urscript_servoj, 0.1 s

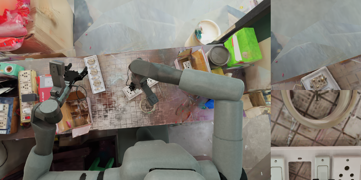R joints 101 3 -115 -74 3 -55 61, 362 52 67, -15 5 -99, -48 87 12, 11. L joints 13 65 -21 -125 -80 55 12, 467 330 195, 78 -23 -58, -28 -96 0, 70. Camera 266 72 927, 10 -2 -100, -7 -100 1
servoj([1.7571, 0.0499, -2.0035, -1.2940, 0.0543, -0.9527, 1.0569]) # right
rq_move(215) # right
servoj([0.2232, 1.1386, -0.3706, -2.1810, -1.3946, 0.9557, 0.2127]) # left
rq_move(0) # left

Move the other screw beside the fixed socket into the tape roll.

servoj([1.7461, 0.0190, -2.0065, -1.2380, 0.0598, -0.9775, 1.0614]) # right
rq_move(219) # right
